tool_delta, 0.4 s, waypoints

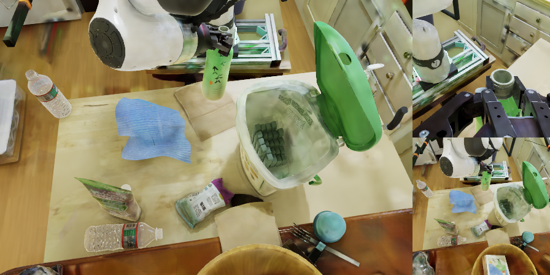R 34 498 521, 51 57 65, 79 -1 -61, 24. Camera 822, -1 89 45, 100 1 0

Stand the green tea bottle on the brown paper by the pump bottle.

R455493554482524510476
